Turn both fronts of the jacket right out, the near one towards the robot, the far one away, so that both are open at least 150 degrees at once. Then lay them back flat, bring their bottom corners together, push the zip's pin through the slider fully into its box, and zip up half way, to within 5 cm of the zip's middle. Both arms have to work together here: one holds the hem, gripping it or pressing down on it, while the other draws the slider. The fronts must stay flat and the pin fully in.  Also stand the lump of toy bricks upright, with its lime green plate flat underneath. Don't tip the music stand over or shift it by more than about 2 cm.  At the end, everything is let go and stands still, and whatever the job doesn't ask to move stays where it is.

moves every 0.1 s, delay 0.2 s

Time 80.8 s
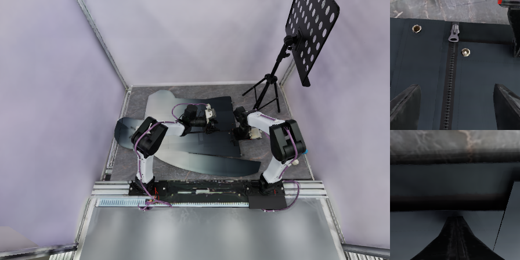C560 R551732360500600503499503400000 L530712381596525511512498401050

R517505495498504498500
R516505496498504498500
R514505496498503498500
R515505496498504498500
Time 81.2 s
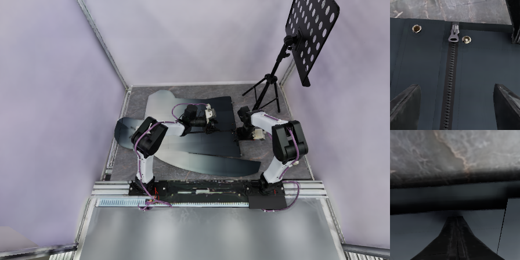C560 R555732360500600502494502400000 L530712381596525511512498401050

R516505497499504498500
R515505497499504497500
R515505497499504497500
R514505497499503497500
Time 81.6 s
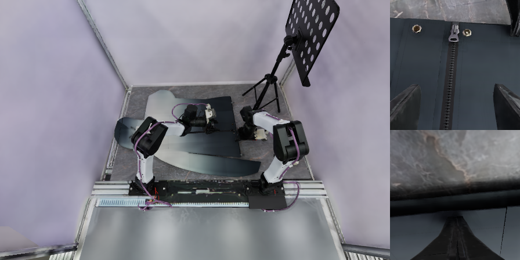C560 R557732360500600501490501400000 L530712381596525511512498401050

R513505496499503497500
R511505496499502497500
R510505495499501496500
R509505495499501496500
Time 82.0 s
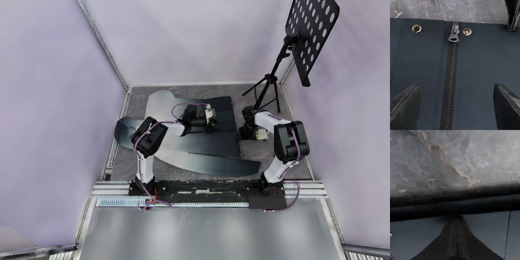C560 R558732361499600502488502401000 L530712381596525511512498401050

R509505495499501496500
R509505495498501496500
R509505495498501496500
R509505495498501496500
R509505495498501496500
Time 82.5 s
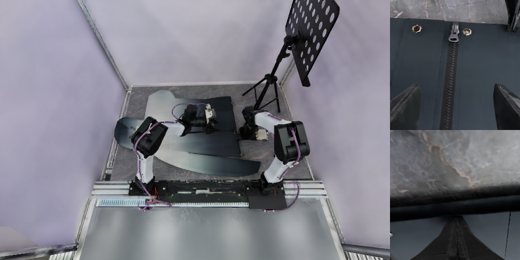C560 R558732361499600502488502401000 L530712381596525511512498401050

R509505495498501496500
R509505495498501496500
R509505495498501496500
R509505495498501496500
R509505495498501496500 L511510502499501501488
R509505495498501496500 L522519505499503501488
R509505495498501496500 L527523506499503501491
R509505495498501496500 L532526505499504501487
R509505495498501496500 L532522505499504501487
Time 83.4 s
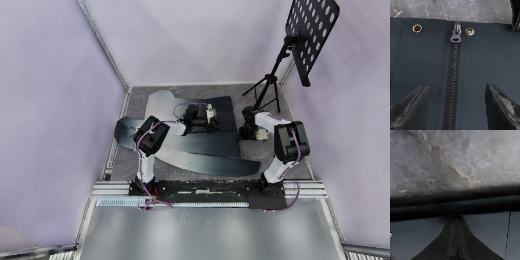C560 R558732361499600502488502401000 L534717382596526509510496401038

R509505495498501496500 L530514508501504500491
R509505496498501496500 L528512506501503499500
R509505495498501496500 L523511502500503500500
R509505496499501496500 L521510500
